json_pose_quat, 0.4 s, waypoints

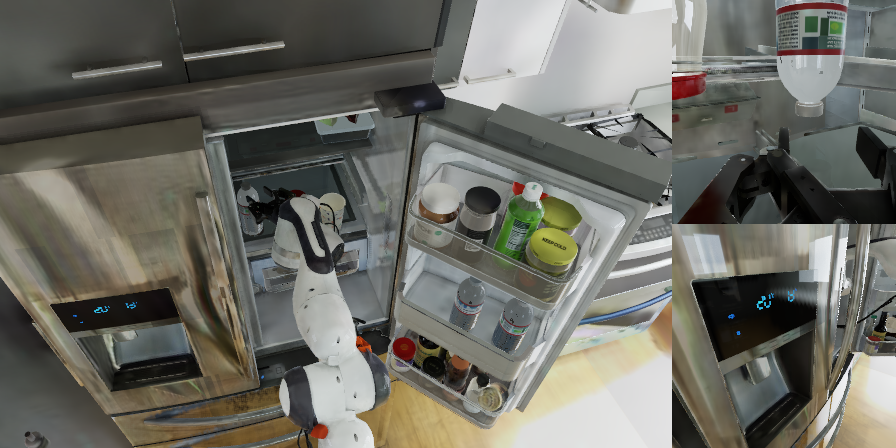R 853 59 203, 86 51 -8, -51 86 1, 56. Camera -257 52 1235, 67 -13 -73, -20 -98 0
{"arm": {"position": [0.853, 0.059, 0.203], "rotation": [0.652, -0.191, 0.710, 0.184], "gripper": 0.056}}

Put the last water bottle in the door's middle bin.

{"arm": {"position": [0.913, 0.093, 0.195], "rotation": [0.651, -0.192, 0.714, 0.173]}}
